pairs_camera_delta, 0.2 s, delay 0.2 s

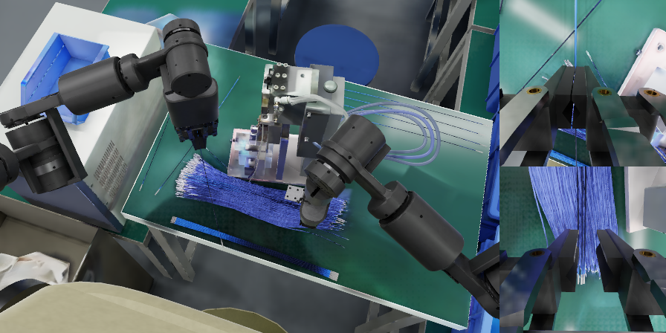R 130 84 929, 9 20 98, 30 -94 16, 16. L -111 -54 989, -2 42 91, 98 -19 11, 1. Camera 938, 0 -42 -91

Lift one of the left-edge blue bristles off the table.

R: position x=+0 y=+0 z=+0 grip=+2 | L: position x=+21 y=+46 z=-29 rotation rx=+0.5 ry=-5.7 rz=-12.8 grip=-1
